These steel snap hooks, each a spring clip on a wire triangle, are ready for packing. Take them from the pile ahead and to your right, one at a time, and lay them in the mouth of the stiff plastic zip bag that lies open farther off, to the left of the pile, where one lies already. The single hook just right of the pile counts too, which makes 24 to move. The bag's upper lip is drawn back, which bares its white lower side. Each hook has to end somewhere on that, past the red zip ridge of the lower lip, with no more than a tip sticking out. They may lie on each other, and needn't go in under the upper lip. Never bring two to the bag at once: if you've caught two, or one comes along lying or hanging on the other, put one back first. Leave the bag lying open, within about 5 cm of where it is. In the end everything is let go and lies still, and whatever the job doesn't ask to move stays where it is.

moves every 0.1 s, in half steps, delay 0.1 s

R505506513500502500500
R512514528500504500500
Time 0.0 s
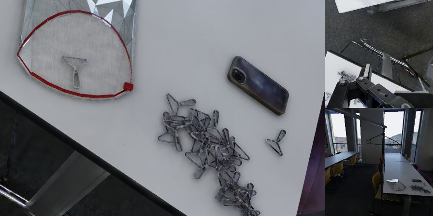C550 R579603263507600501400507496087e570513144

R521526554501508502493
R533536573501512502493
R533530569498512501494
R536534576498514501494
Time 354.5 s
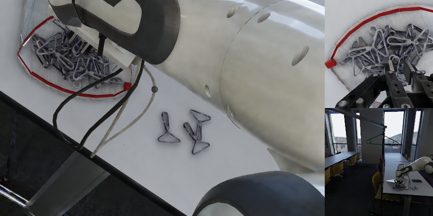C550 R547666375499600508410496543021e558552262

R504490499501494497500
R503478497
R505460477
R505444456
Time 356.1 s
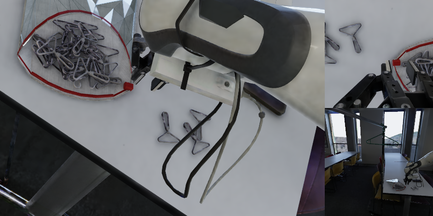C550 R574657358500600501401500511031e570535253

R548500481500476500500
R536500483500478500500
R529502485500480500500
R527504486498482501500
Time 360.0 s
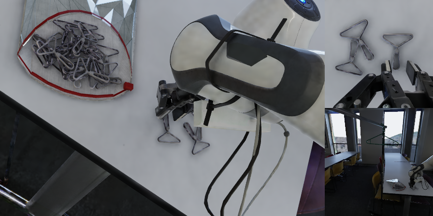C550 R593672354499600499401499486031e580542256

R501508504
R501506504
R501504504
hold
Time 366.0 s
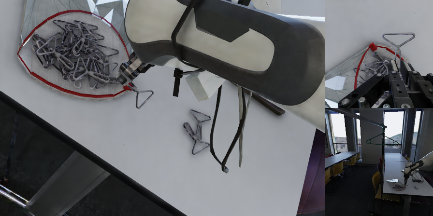C550 R563655357498600504442502419012e574532251

R451516547508446493490
R455526563508450493490
R458534572508454493490
R473550580506468494490
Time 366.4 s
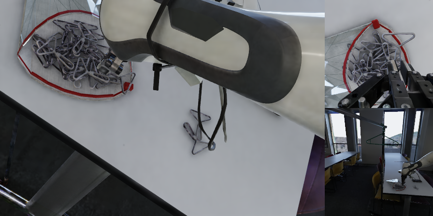C550 R556655361498600506462505408012e572535253

R487564583504482494490
R499560575502490495490
R505552566500494494490
R507536549500496494490
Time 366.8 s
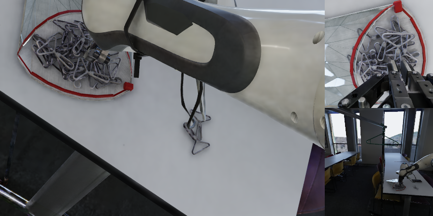C550 R551663370497600508474507404012e571545259

R506524534502498493490
R506514523501498491490
R505508515501498491490
R505504513501498491514
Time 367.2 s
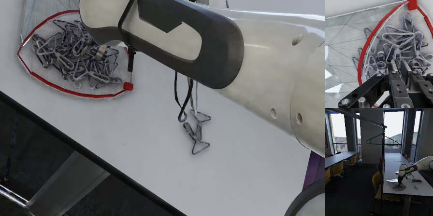C550 R552666374496600508474507404012e571551262

R506502511501498491511
R508502510501498491511
R507502508501498491500
R506490504500498494500
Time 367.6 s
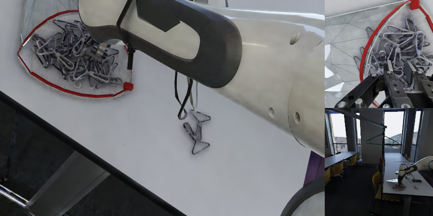C550 R552666374497600508475507403024e571551262

R502476499
R506456475501504496500
R509440448499506496500
R531440425497516499500
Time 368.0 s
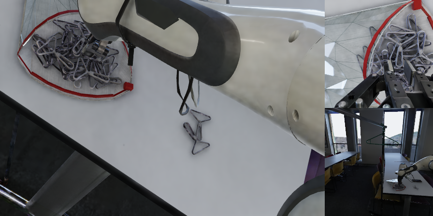C550 R552664375499600509476508403023e571550261

R553444411496528499500
R568454406496536501500
R579466412497540503500
R582478422497542503500
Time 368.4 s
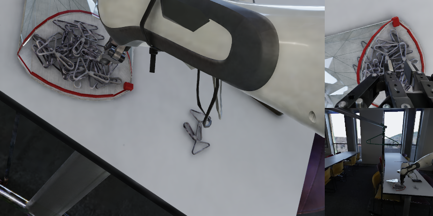C550 R559658367501600506466506406023e573541257

R584484432497542503500
R586490444498542505500
R586494454499542504500
R586496463499542504500
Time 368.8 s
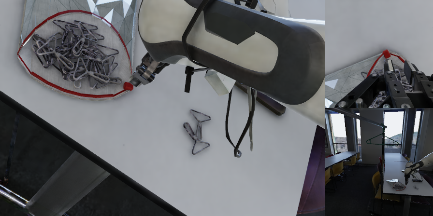C550 R571657361501600503452503412023e576536253

R587498469499542503500
R585500476499542503500
R577500479499540503500
R552498484499532504500
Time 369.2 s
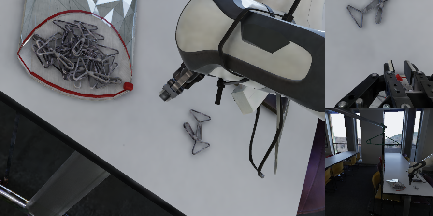C550 R588658357501600501435502424023e581535252

R542498487499528504500
R535500490499526503500
R533500490499524503500
R530502494499522503500
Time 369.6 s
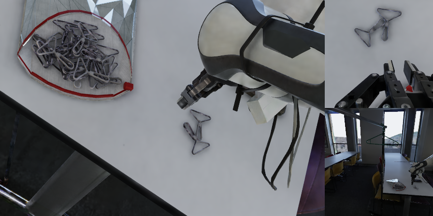C550 R596658356501600501427502431023e583535251

R526502495499520503500
R516502496499516504500
R512502498499514504500
R512504498499514504500
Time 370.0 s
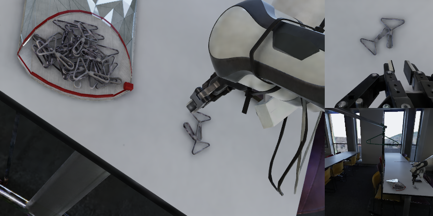C550 R601658355502600501423502436023e584535251

R515504499499514503500
R516506498499516503500
R513506500499514504500
R506504500499512504500
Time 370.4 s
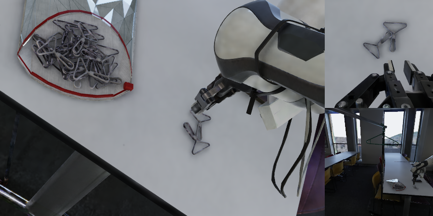C550 R603658355502600500421502439023e584536251

R502504499499510504500
R500502500499510504500
R498502501499508504500
R498502501499508503500
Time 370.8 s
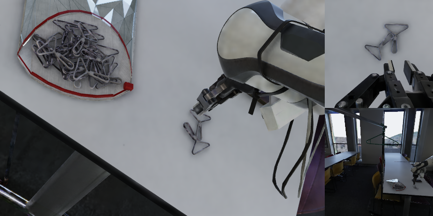C550 R604658355501600500420501440023e585536251

R498502501499506503500
hold
hold
hold
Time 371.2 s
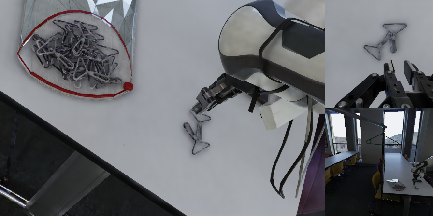C550 R604659355500600499418500443023e585537252

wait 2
R499508498
R499518498
R501532497
R501542497
R503548501
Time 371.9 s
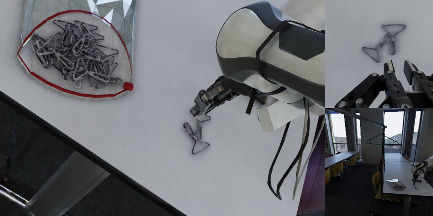C550 R604661354500600498418499443023e585538252

R505546507
R505540509
R506532511506500498500
R504526511506498498500
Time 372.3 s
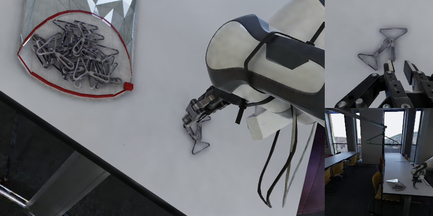C550 R604668353499600497418497443023e586541254

R504522511506498498500
R503516509505498496500
R503516509505498496500
R505516509505498496500
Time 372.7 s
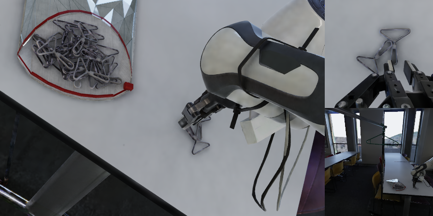C550 R604671353499600497418497444023e586543255

R505514509505498496500
R505512509505498496500
R505510509505498496500
R505506509505498496500
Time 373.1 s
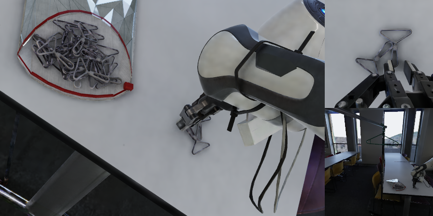C550 R604673353498600498417497444023e587544256

R503504509505498496500
R503504509505498496500
R503502509505498496500
R504504505
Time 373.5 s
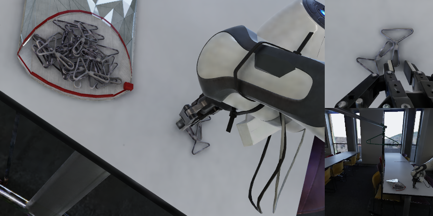C550 R604673354499600499417498444023e587544256

R503502501
hold
hold
hold
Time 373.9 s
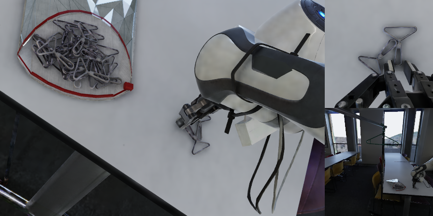C550 R604673355499600500418500443023e586544256

R501500496
R501500496
R501500496
hold
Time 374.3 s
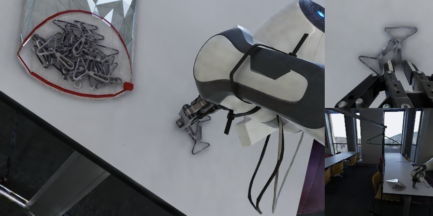C550 R604674354500600500418500443023e586544256

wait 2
R499498498500500500477
R499498498500500500477
R499498498500500500480
R499498498500500500488
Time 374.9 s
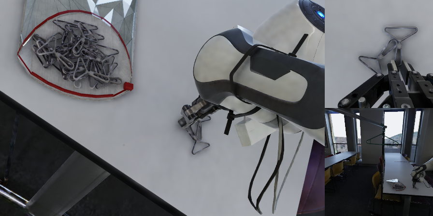C550 R604674354500600500418500443012e586544256

R499498498498500501488
R499498496498500501488
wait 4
R499490496
R499480496
R499460498
R499442498
R480426505
R463416509
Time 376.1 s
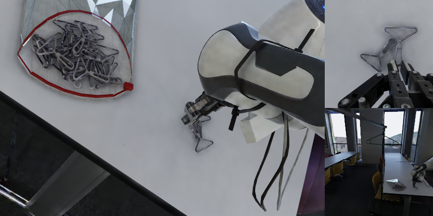C550 R604670355501600500418500443012e585542255

R443426514
R434442517
R438460516
R448474514
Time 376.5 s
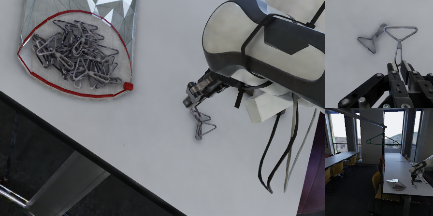C550 R599660357501600500418501443012e583538253

R460482514
R469484515
R476482515
R478482516
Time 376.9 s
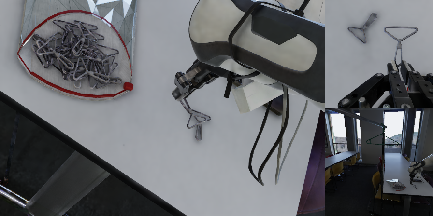C550 R592657358501600499418501443012e580537253

R478482516
R478482516
R478482516
R482484515
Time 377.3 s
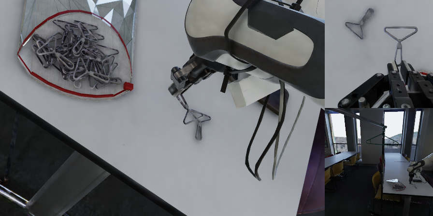C550 R589656359501600499418500443012e579537253

R488486513
R491488512
R493490511
R495492510
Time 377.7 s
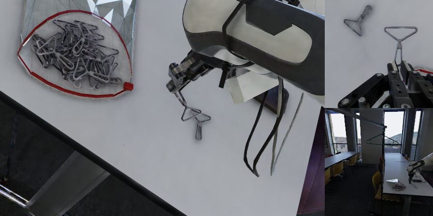C550 R588655360501600499418500443012e578536253

R494496508
R496502506
R497504503
R499506503
